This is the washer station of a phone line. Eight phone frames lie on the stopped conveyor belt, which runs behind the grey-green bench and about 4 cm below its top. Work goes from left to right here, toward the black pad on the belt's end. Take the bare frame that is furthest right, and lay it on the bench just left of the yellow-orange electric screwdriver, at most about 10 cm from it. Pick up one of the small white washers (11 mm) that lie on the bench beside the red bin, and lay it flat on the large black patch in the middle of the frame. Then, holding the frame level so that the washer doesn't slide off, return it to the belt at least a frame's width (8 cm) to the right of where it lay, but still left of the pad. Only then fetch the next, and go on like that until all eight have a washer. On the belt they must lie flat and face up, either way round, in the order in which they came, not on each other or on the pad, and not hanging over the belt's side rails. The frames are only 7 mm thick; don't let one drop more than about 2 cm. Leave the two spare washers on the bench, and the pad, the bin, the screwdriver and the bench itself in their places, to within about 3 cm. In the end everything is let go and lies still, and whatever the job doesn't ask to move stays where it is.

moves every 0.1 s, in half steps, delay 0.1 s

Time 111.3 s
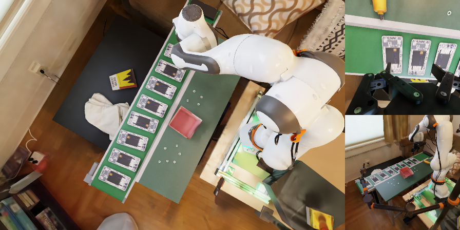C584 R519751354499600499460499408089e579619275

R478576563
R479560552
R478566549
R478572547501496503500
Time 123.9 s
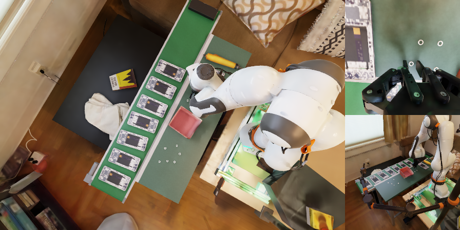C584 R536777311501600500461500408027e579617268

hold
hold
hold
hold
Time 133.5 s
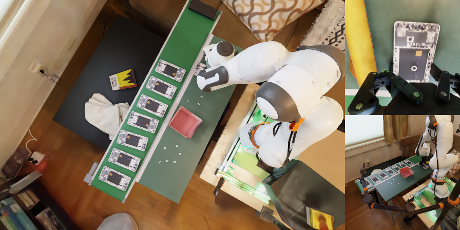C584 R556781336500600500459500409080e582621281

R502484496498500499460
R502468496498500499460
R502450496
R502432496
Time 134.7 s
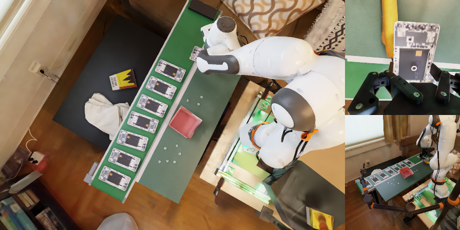C584 R549761352497600501459499409080e589616276

R473506602497506492490
R472510604497506492490
R469514607496506494490
R465520605498504495490
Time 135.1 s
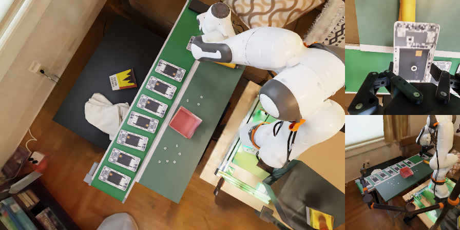C584 R545760363498600501458500409080e585619281

R464524604497504497490
R461528601497504497490
R459536600496504498490
R460542598
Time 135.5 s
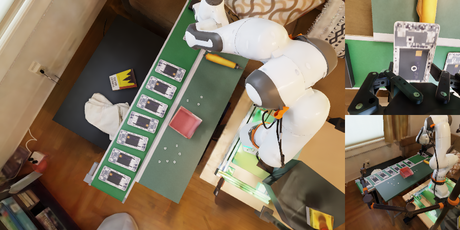C584 R540763379499600502456501410080e578628290

R460546598
R463558591
R464566585496502498490
R464572578
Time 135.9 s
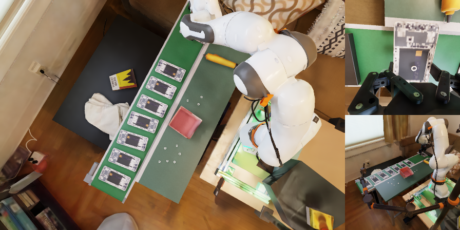C584 R537768390499600501455501411080e574636298

R472578562
R477574547
R481566531
R485554524
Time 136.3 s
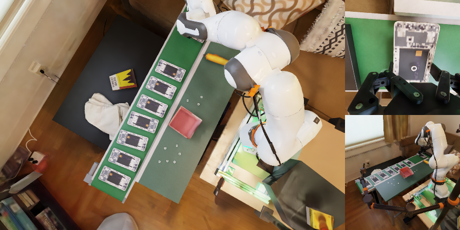C584 R534781398499600500454500411080e571649306

R486540522
R486530520
R487518518
R489514515
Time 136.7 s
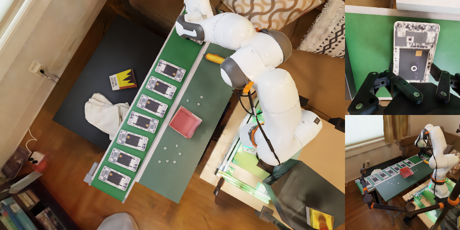C584 R533788400500600499454499411080e570655309

R490512513
R491510511
R491510511
R492510512
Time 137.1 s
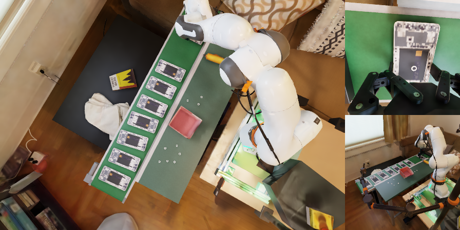C584 R533790400500600499454499411080e569657309

R494510508
R496508505
R496506505
R496506505
R496506505
R496506505
R497506503
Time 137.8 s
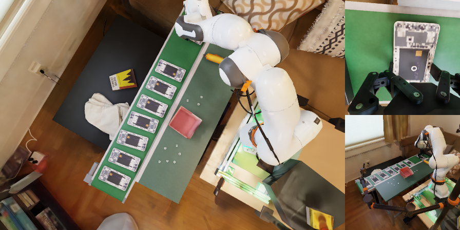C584 R532791400500600499454499411080e569658310

R497506503
R497506503
R497506501
R497506501
R499504502501500498514
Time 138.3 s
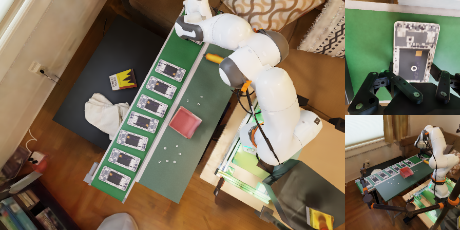C584 R532791401500600500454500411080e569658310

R500502500501500498509
R500496500501500498509
R500486500
R499472502
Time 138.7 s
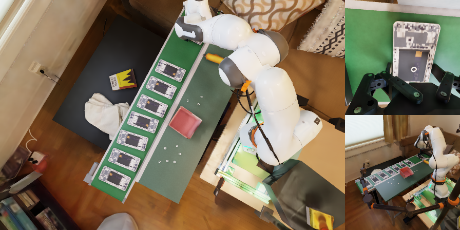C584 R532792400500600500455500411089e569658310

R499464502
R499448502
R500432500
R489430471
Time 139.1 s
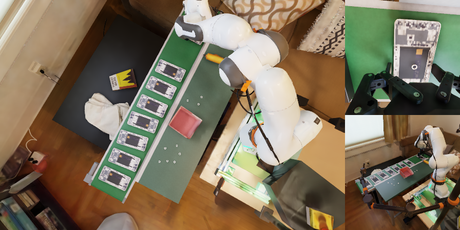C584 R532791401499600500455500411089e569658310

R479434440
R473444411495500496500
R469454389496500494500
R470460383496500494500
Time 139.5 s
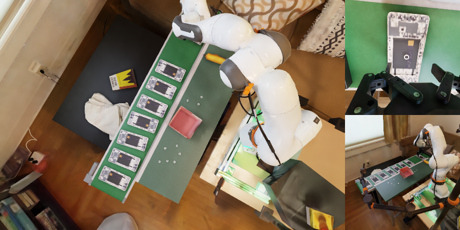C584 R527785399498600501456500410089e569654307

R473462385
R490466412
R492468415
R491470414
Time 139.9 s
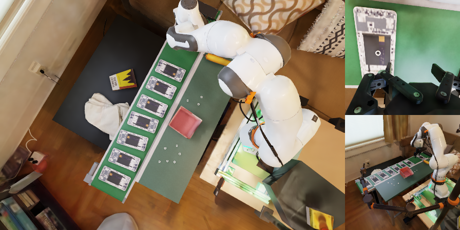C584 R519783384498600499457499410089e565648300

R484470405502502496500
R492472422
R487472417
R487472413500500496500
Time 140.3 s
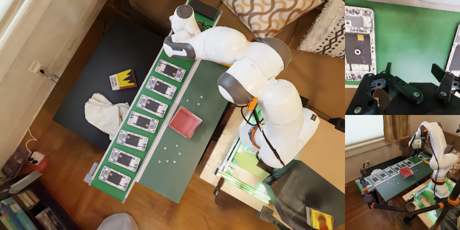C584 R514783374498600500457499410089e564644296

R482474404
R491474423
R490476421
R489480418
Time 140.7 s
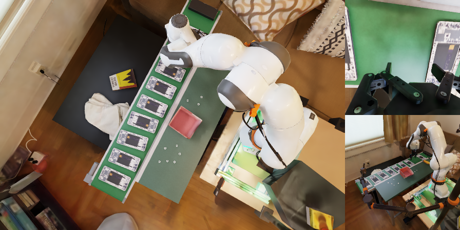C584 R509783365498600499458498409089e562642292

R487482413502500495500
R494480427
R495488434
R501494445
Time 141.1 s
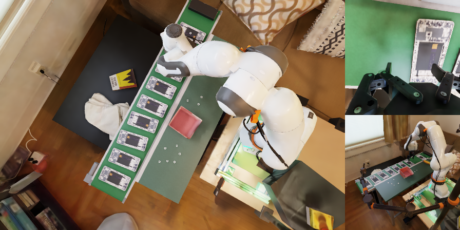C584 R504784354499600499459498409089e560640287

R504498452
R506500457
R506500463
R508498468
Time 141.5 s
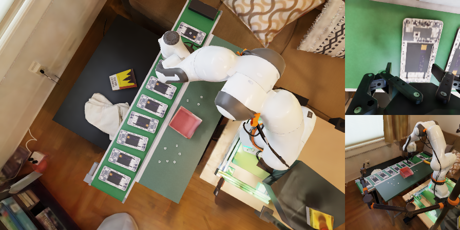C584 R501786347499600499459498409089e559640285

R507498475
R510500483
R512504488
R514504493
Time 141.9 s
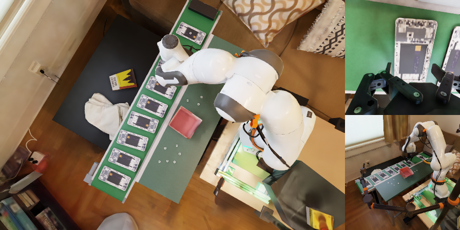C584 R500787344499600499459498409089e558640284

R514504493
R513504495
R511500494
R511496494
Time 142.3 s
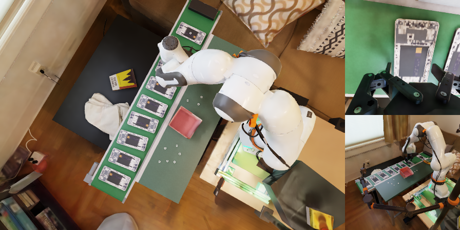C584 R501789344499600499459499409089e557641284

R509492495
R509490495
R509490495
R509490495
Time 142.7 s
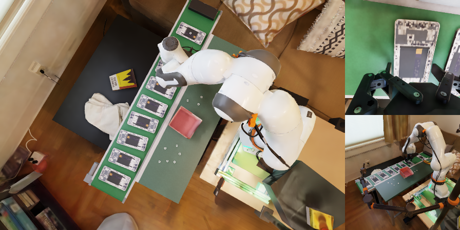C584 R501790344499600499459499409089e557642285

R509490495
R509490495
R509490495
R508490497
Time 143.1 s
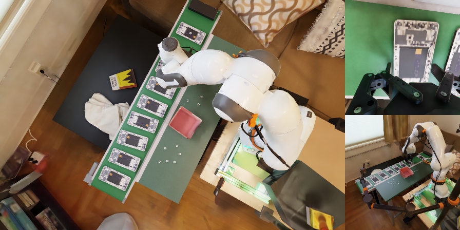C584 R501790344500600499458500409089e557641284

R507490499
R506492501
R505496502
hold
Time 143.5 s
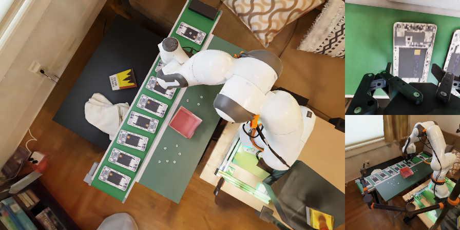C584 R502789343500600500458500409089e557640284

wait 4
R498508499
R496512498
R496516498
R497522501
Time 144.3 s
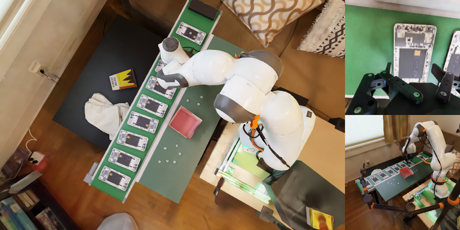C584 R502788343501600500458500409089e558640283

R497520503
R497518503
R494514504
R493512506
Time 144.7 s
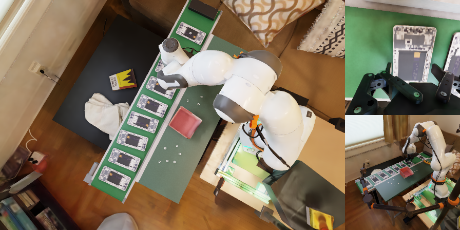C584 R503790343501600499458500409089e557640284

R493512506
R493512506
R493512506
R491508505
R491506505
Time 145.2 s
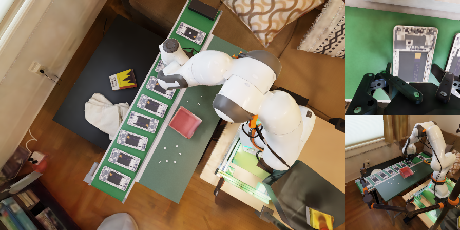C584 R503791343501600500458500409089e557641284

R491502505
R493500501
R496500500
hold
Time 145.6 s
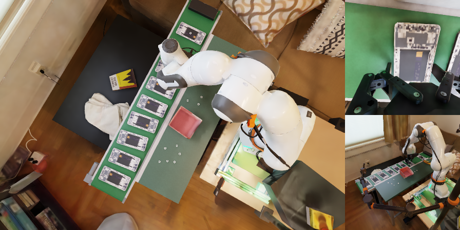C584 R502791344501600500459501409089e556642284

hold
hold
R501498498499500502460
R501498498499500502460
